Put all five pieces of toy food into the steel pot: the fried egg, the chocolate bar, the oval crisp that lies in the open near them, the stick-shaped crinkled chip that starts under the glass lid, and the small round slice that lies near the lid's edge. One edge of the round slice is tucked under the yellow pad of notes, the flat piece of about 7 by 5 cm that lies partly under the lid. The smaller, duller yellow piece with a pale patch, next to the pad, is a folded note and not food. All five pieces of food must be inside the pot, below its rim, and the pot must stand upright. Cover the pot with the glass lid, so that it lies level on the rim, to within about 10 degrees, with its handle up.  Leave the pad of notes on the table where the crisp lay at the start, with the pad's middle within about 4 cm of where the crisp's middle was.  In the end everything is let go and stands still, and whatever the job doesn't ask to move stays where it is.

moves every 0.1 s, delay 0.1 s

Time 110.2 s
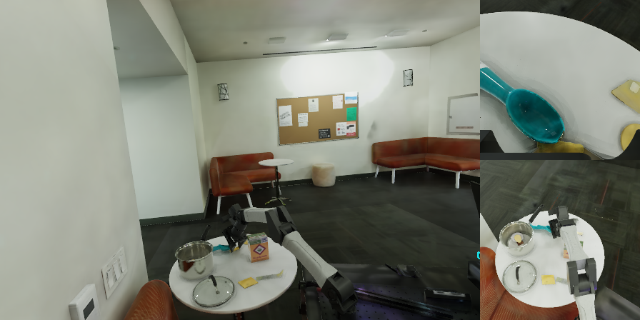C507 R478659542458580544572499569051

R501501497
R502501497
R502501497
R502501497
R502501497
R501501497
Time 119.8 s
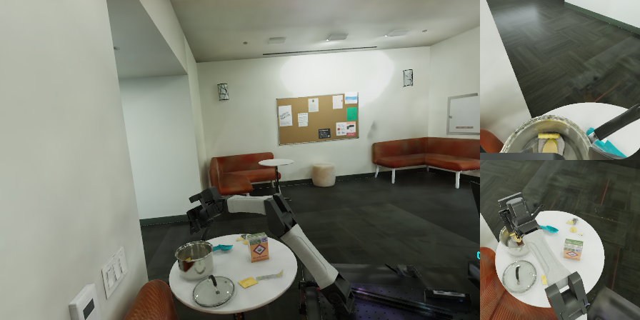C507 R440612512428547551557499582068

R521514524501494501500
R522521525500493500500
R520529525499494499500
R517532525499494498500
R513534523499493499500
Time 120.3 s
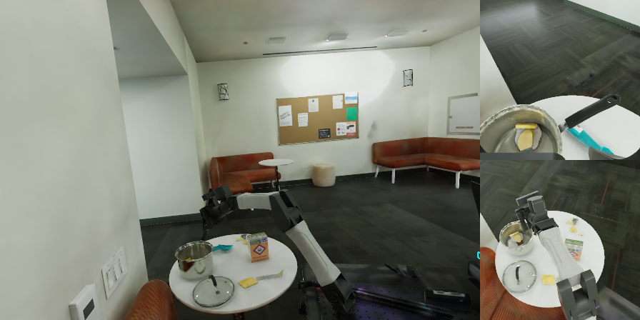C507 R450615521428549549556499583068

R511542523498493498500
R514544527498493498500
R518546532497493498500
R520547534497493498500
R521546536498493498500
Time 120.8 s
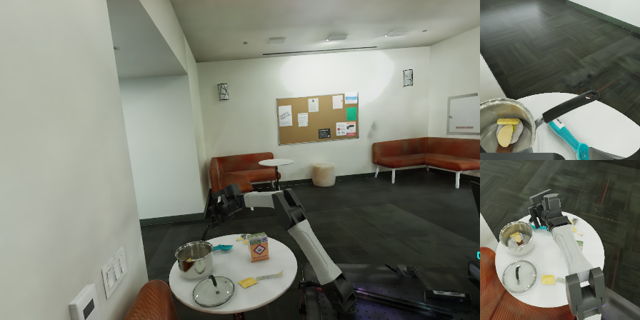C507 R460618531426549547553499585068

R520541534499492499500
R517537531499492500500
R518540529498492499500
R521544528497492499500
R522548526496492498500
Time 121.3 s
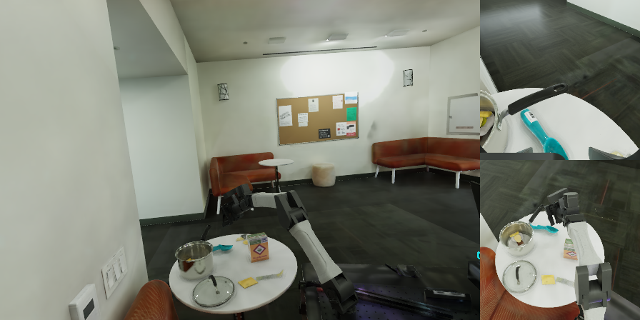C507 R472622546424546546550496586068

R526553523495492497500
R528555521494492497500
R528554517494492497500
R530555513494493498500
R532556509494493498500
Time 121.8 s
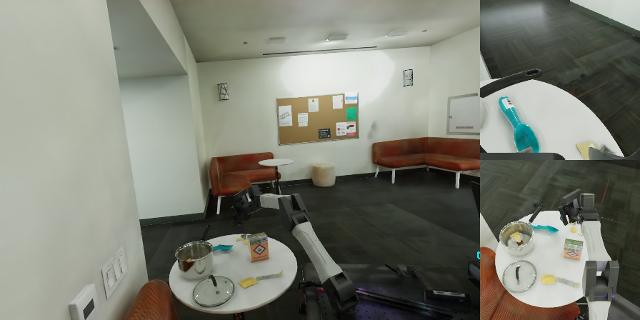C507 R483628555423547543547496588068

R531556506494493498500
R531556501494493497500
R529555497494494497500
R524551494495494498500
R515545494495495499500
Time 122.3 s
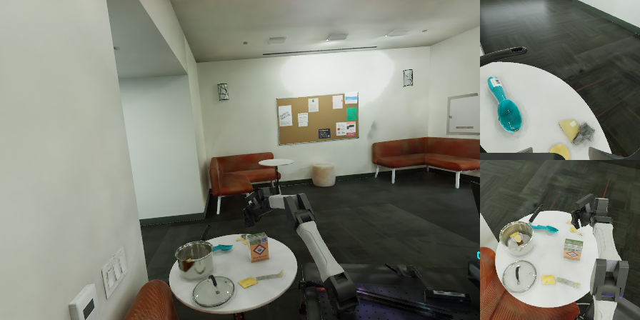C507 R497635558423549540544496589068

R506534496498495500500
R500526499500496501500
R499527498499496501500
R500528499499497501500
R500528500499497501500
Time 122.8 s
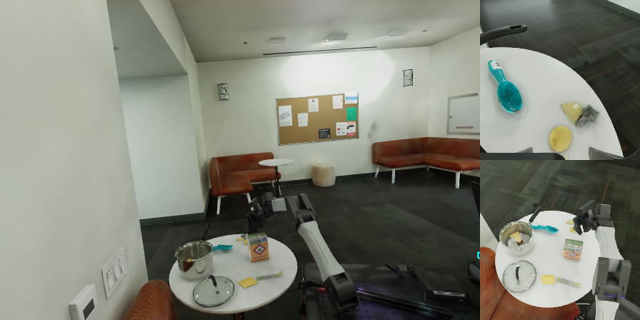C507 R501642557423551537543499590068

R501530500498497500500
R501531500498497500500
R501531500498498500500
R501531500497498501500
R501531500497498501500
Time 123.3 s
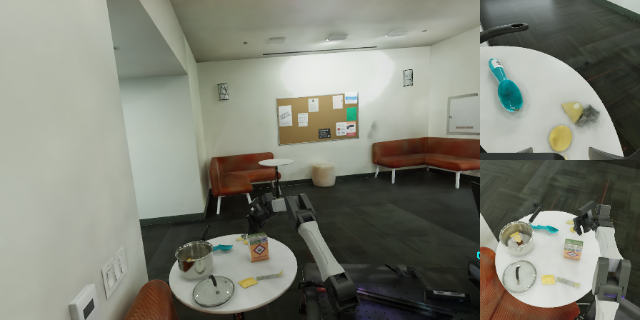C507 R501642557422551537542498591068

R501531500497498501500
R501531500497498501500
R501531500497498501500
R501530500497499500500
R501527498497499499500
R501518498
R499504500
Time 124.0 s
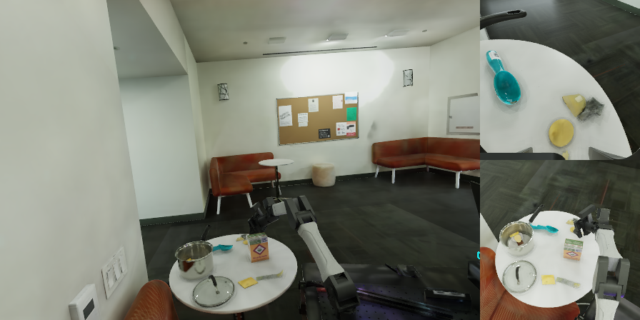C507 R501650556422552534541501591068

R499494502
R499492502
R499493502
R499493501
R499493501
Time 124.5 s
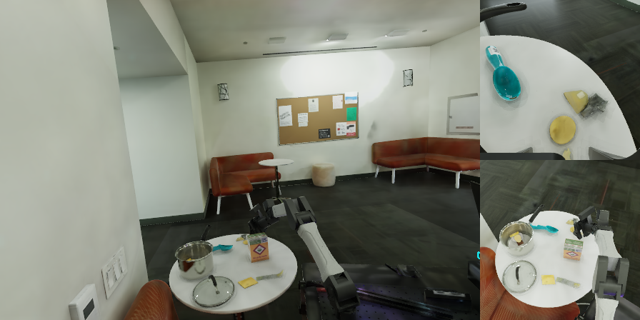C507 R501651556422552534540501592068

R499494501
R499494501
R499494501
R499494501
R490491504502501500500
R481488506503502500500
R478492510502504498500
R475503510499507496500
R477518507494508495500
R483535501489510494500
R493545497486510493500
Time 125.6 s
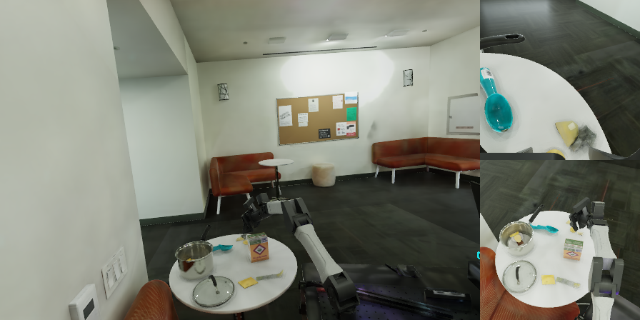C507 R492641562422547541542490590068

R501546495485509493500
R504540495487507494500
R505534494489506495500
R505530493490505496500
R504529493491504496500
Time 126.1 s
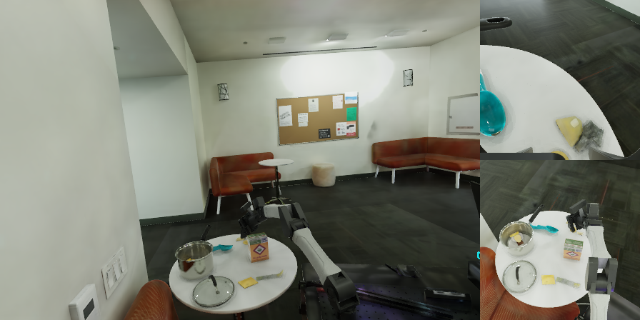C507 R491649563426553542546493589068

R504532492490504496500
R505534492490504496500
R505534491490504496500
R506534491490504496500
R507535491490504496500
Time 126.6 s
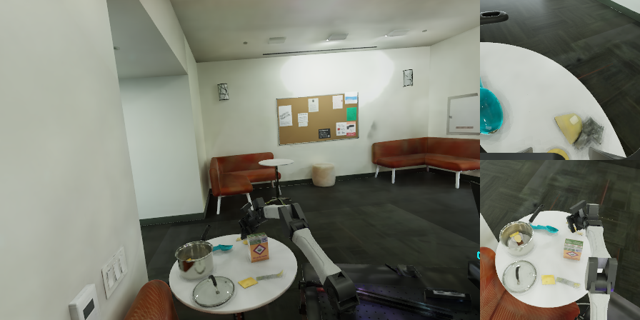C507 R491650563427554542547494588068

R506535491490504496500
R506535490490503496500
R506534490490503497500
R506534490489503497500
R505534490490503497500
R505534490490503497500
R505531490490503497500
R505523492492502497500
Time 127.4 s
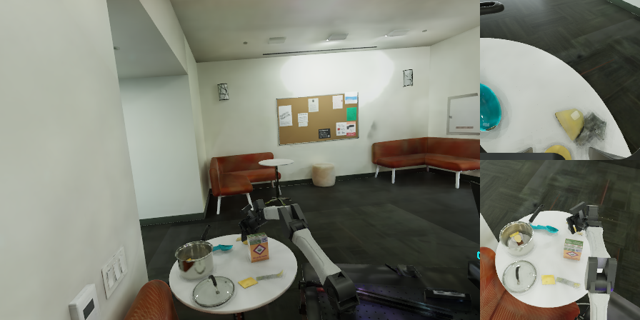C507 R492655563429557541548496588068

R503512495495502498500
R501502498
R501502498
R502502498
R501502498
R501502498
R501502498
R501502498
R501502498
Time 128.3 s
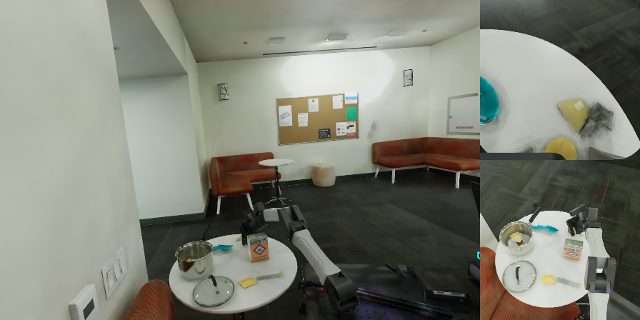C507 R492658561430559540549499587068

R501502498
R501502498
R501502498499500500460
R500502498499500500460
R500502498499499500470
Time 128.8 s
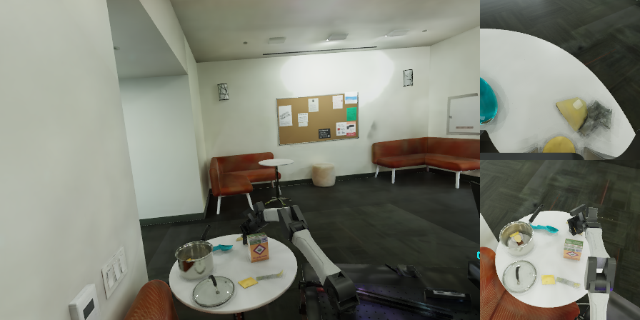C507 R493658562431560541551499586046

R499502497500498500489
R499502498500498500490
R499502498500498500490
R499502498
R499502498
R499502498
R499502498
R499502498
R499502498
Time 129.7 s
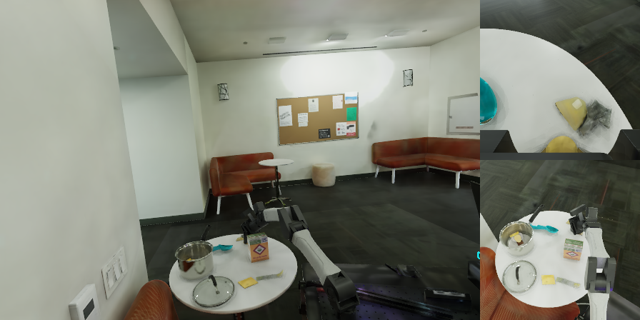C507 R493658562431560541550499586037

R499501498
R499502498
R500502499
hold
hold
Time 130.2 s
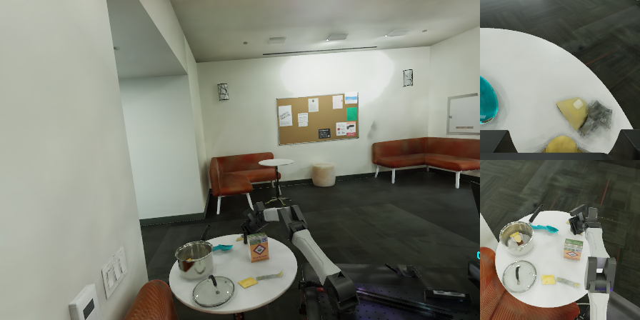C507 R493658561431560540550499587036

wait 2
R499480502503500501490
R498459504506500503490
R498450505508500503490
R498441506509500504490
R490425502511502505490
R490426505513502505490
R490427508514502505490
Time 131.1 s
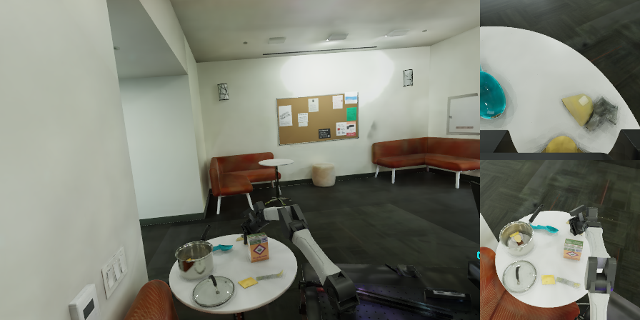C507 R493658558431562537548503587036

R490429514516502506490
R486417511516504507490
R488420512516504507490
R489421514517504507490
R491425517518504506490
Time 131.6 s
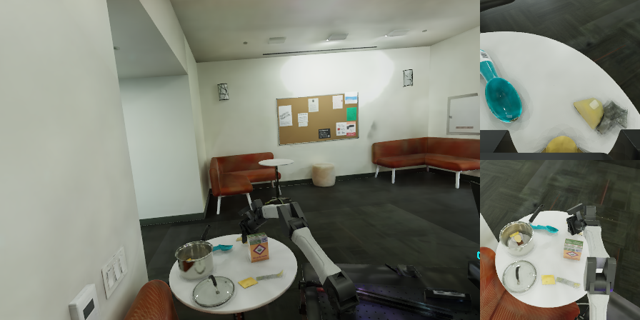C507 R490653555430562535548504588036

R482419508517506507490
R484423509516506507490
R485425511517505507490
R488425518519504507490
R495430521519505507490
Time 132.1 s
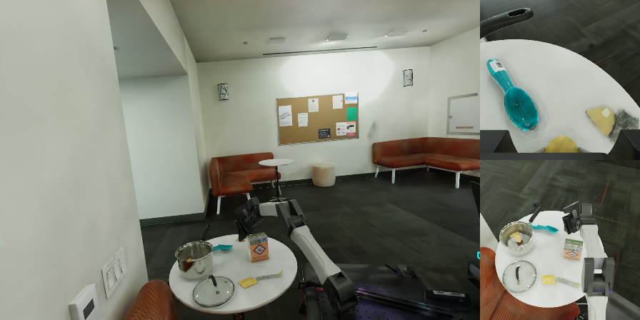C507 R486649551430562534547505588036

R485418512519507508490
R485419512519507508490
R485420515519505509490
R486429518519503509490
R481437510516504508490
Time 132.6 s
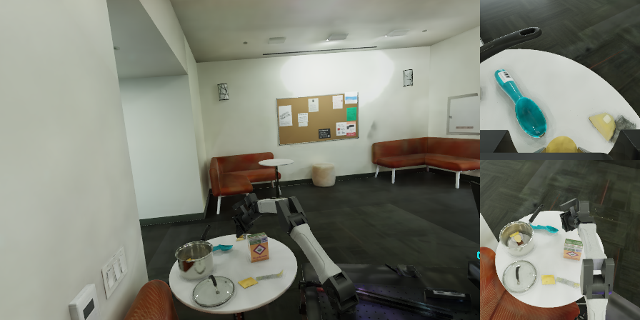C507 R483642549430561538550503587036

R473438501515504507490
R468435495514504508490
R472434499515503508490
R470433497515503508490
R471434496514504508490
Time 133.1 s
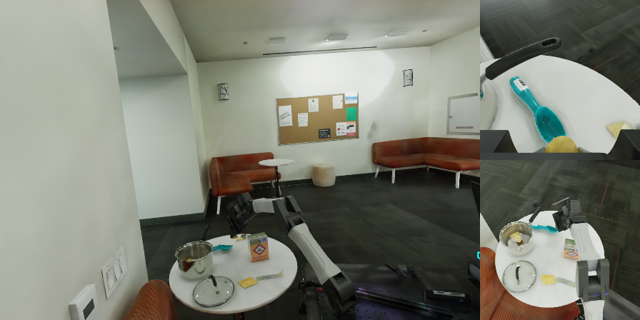C507 R475639543431562537550503587036

R470436494513505508490
R469434492513505508490
R465431488513504508490
R464429486513504509490
R475432494513504509490
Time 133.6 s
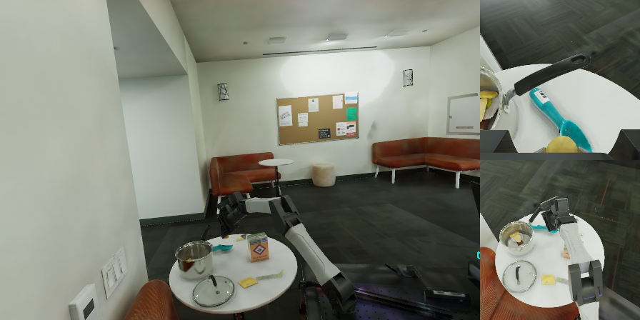C507 R464635536432562539551502586036

R476430494513505510490
R474429492512505510490
R480431497512505510490
R478432495512505510490
R473442490510504509490
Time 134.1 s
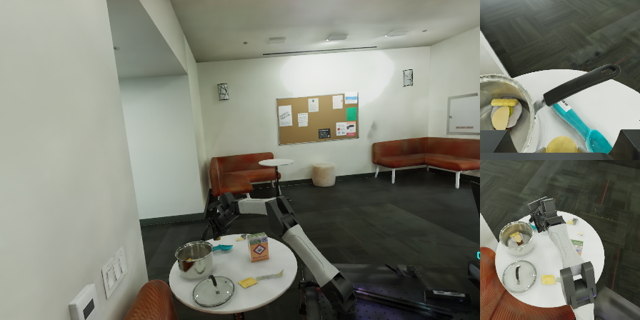C507 R456633528432562539551502586036

R469451486509505508490
R464457483508504508490
R471461490508504508490
R470467492508505507490
R469473493507506507490
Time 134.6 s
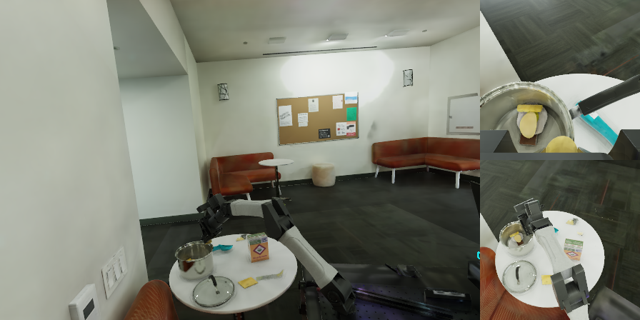C507 R445631517432563538550501586036

R466480492507506507490
R465495493505506506490
R464507493504505505490
R465510496504505505490
R472509503505505505490
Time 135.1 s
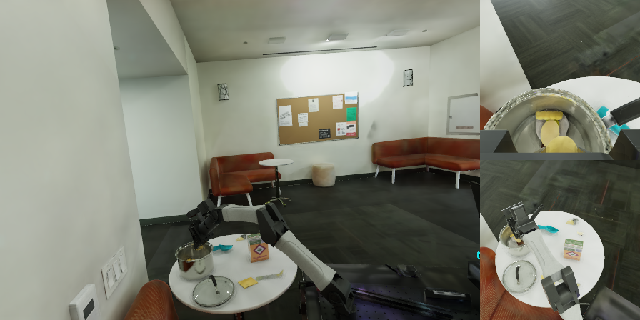C507 R435636509434564540552501585036

R477502509506505507490
R480494513506505508490
R480487514507504509490
R478483515508504510490
R480478513508503510490
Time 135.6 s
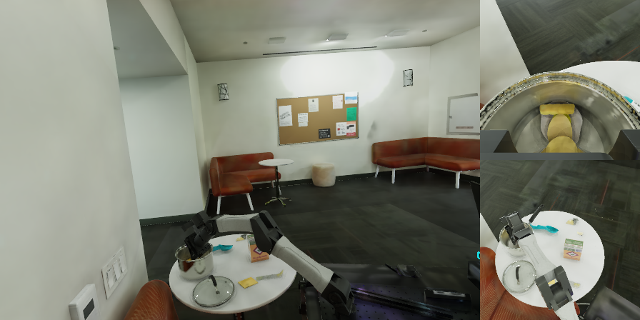C507 R432648507439569539554501584036

R480477512508503510490
R480477512508502510490
R480478513508502510490
R481480513507502510490
R481482513507502510490
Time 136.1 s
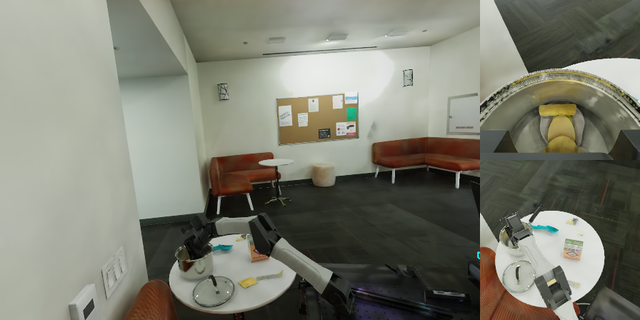C507 R431651507439569539554500584036

R482483512507502509490
R483483512507502509490
R483484511507502509490
R484484511507502509490
R484484511507502509490
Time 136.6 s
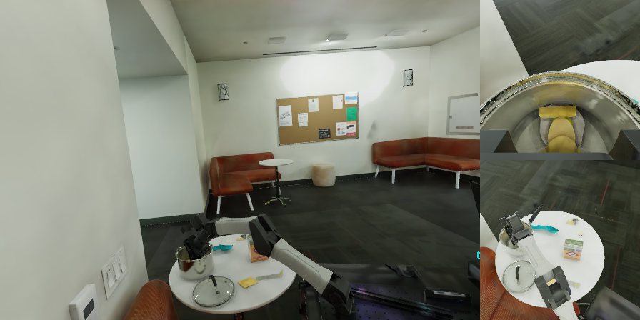C507 R430650508439568539554500584036

R484484511507502508490
R484484511506502508490
R485484510506502508490
R487485508505501507490
R491486506504501506490
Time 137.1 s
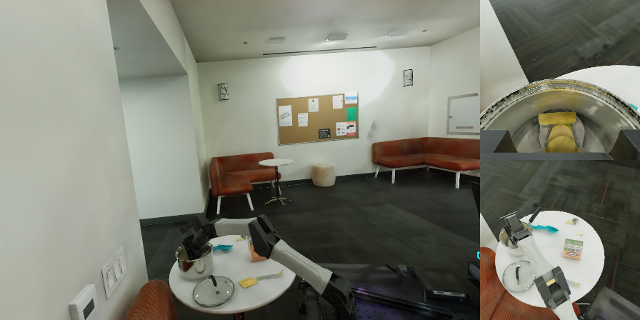C507 R428650509437565542555500583036

R493488505503501505490
R496491504502500503490
R498494502
R500495501
R500496501
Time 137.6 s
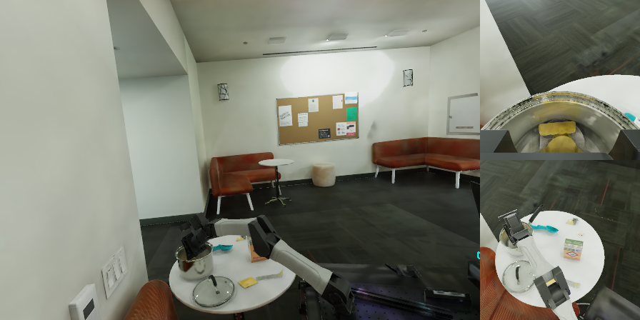C507 R426647510435561544556500583036

hold
hold
R502503499
R503505498
R503505498
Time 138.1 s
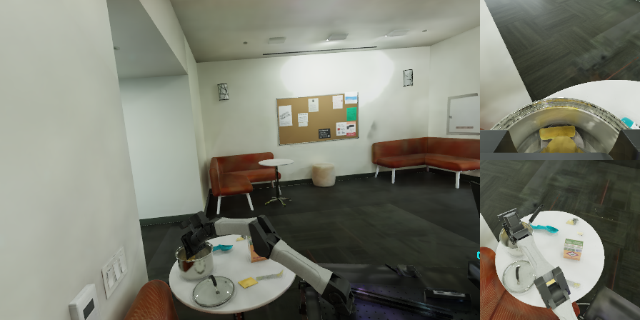C507 R425645511434560545556500583036

R503505498
R503505499
R503505499499500498518
R503505499499500498518
R503504499500500499514
R502503500
R501502500
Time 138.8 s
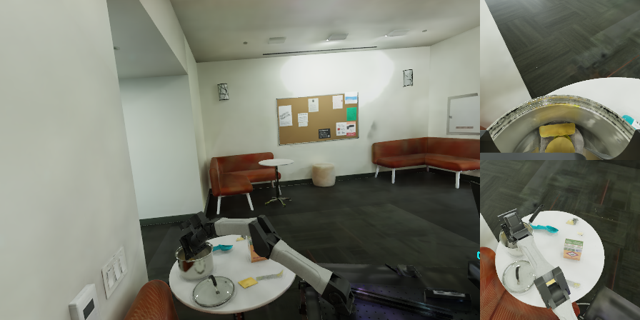C507 R426647510435562544556500583053

R498492502
R497489502
R497489502
R497489502
R497490502
R498491501
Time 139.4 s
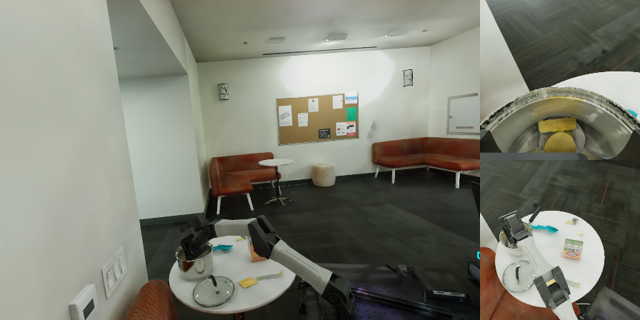C507 R426649510436563544556500583052

R499492501
R499470501503500504500
R498447502505500507500
R498438501506500508500
R498436501506500509500
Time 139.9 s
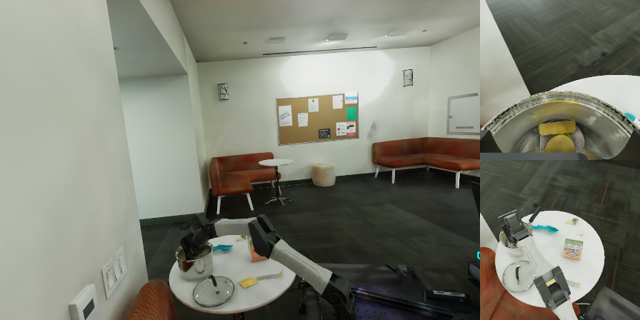C507 R426646510434560545556500583052

R503438496505501508500
R508442491504502506500
R513453485502504505500
R514460482502505504500
R515469477501507504500
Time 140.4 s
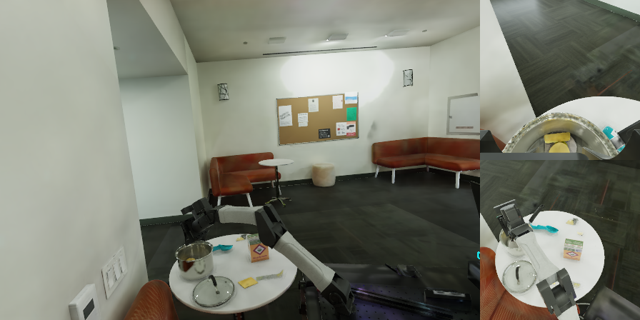C507 R429625509431553549557499582052

R515474475501508505500
R517478472500510506500
R519477471500511506500
R520478470501512507500
R521480468501513508500
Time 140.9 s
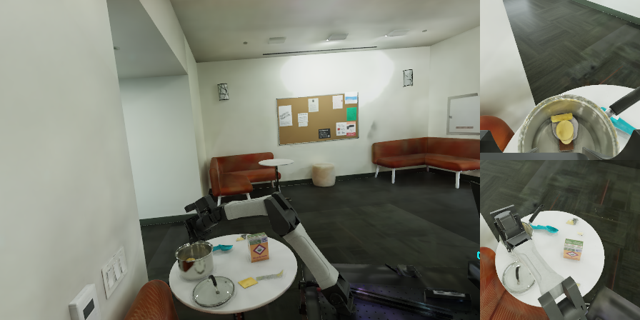C507 R437619497434552554563498578052

R514484479501511507500
R513491479500511506500
R514498478500512506500
R516504479499511504500
R516506474499510504500
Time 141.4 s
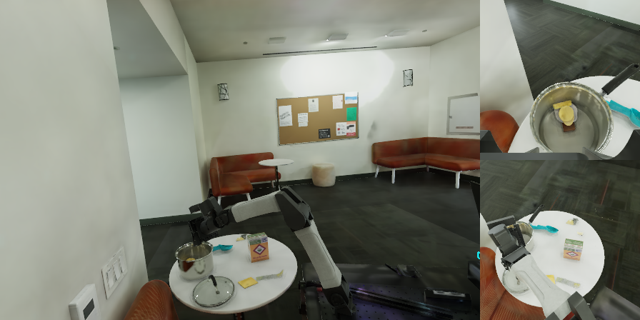C507 R445617485439549562571499571052

R515504472500511506500
R517504473500511506500
R517505471500512506500
R516505471500512506500
R519507470500513506500
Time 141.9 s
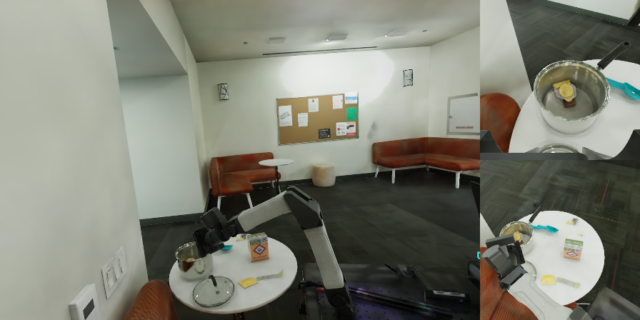C507 R452623472444549567577499564052

R514504480500510505500
R513508483500510504500
R511511485500510503500
R513516483499510502500
R511516482499509501500
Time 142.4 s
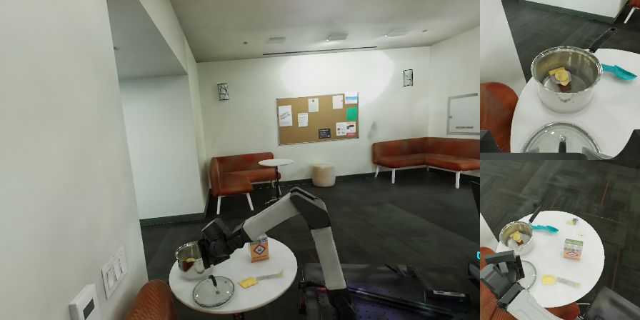C507 R458628463450548572582499557052

R509511486499507502500
R507509492499506502500
R506509496499506501500
R504508497500505501500
R502508497500504501500
